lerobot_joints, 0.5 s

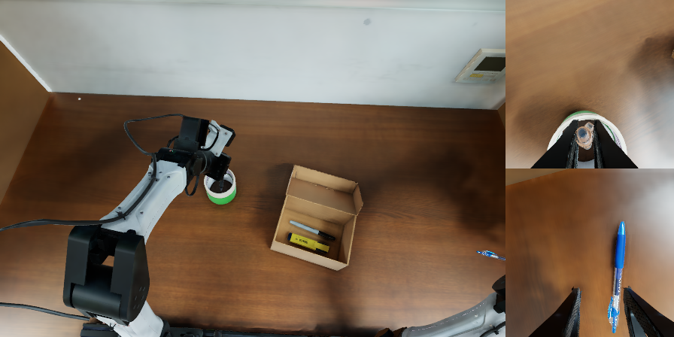R joints -55 126 102 -50 10 44, 259 -670 80, 1 -32 -95, -98 17 -7, 35. L joints -10 105 76 -29 13 12, 447 131 126, 47 -32 -83, -45 -89 9, 12. Camera 69 33 848, 45 2 -89, 5 -100 0
{"right_j1.pos": -55.0, "right_j2.pos": 126.2, "right_j3.pos": 102.0, "right_j4.pos": -50.3, "right_j5.pos": 9.9, "right_j6.pos": 44.4, "right_grip.pos": 37, "left_j1.pos": -9.8, "left_j2.pos": 105.3, "left_j3.pos": 75.6, "left_j4.pos": -28.7, "left_j5.pos": 13.4, "left_j6.pos": 12.3, "left_grip.pos": 13}

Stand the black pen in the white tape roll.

{"right_j1.pos": -55.9, "right_j2.pos": 129.1, "right_j3.pos": 103.7, "right_j4.pos": -51.4, "right_j5.pos": 12.8, "right_j6.pos": 46.5, "right_grip.pos": 37, "left_j1.pos": -9.1, "left_j2.pos": 107.2, "left_j3.pos": 75.1, "left_j4.pos": -27.4, "left_j5.pos": 12.3, "left_j6.pos": 13.7, "left_grip.pos": 9}
